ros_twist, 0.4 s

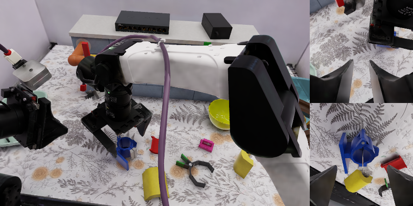R 207 96 62, 9 12 -99, 79 -61 0, 92. L 163 233 158, 76 -45 -46, -50 -87 2, 30. Camera -113 2 519, 72 5 -69, 11 -99 4

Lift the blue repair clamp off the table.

right_twist: {linear: {x: -0.001, y: -0.006, z: -0.099}, angular: {x: -0.07, y: 0.03, z: 0.00}}
right_gripper: {position: 0.093}
left_twist: {linear: {x: 0.000, y: 0.000, z: 0.000}, angular: {x: 0.00, y: 0.00, z: 0.00}}
left_gripper: {position: 0.030}
